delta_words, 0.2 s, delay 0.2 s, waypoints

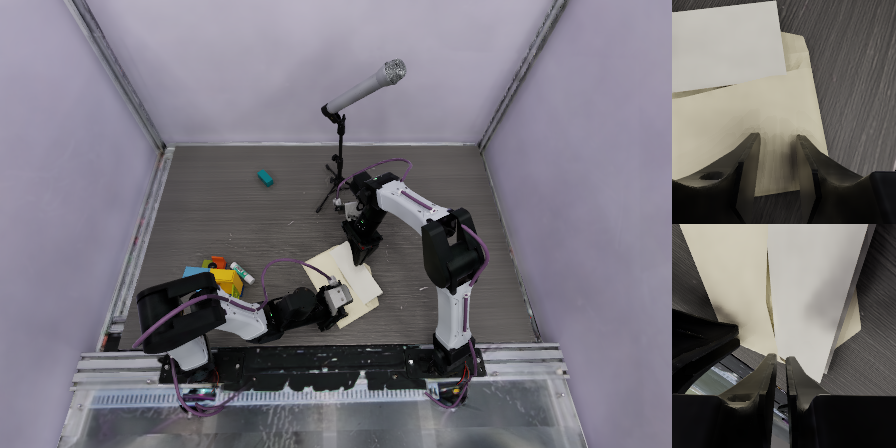R 80 883 410, -35 90 -26, 77 43 46, 9. L 40 926 286, 83 43 35, 38 0 -92, 30. Camera 951, 2 86 51, 100 -2 0

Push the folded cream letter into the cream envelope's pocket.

R right 3 down 36 near 2 tipaway 13 cw 1 tipright 17 close 9 L left 10 down 17 near 4 tipnear 2 tipleft 4 open 1
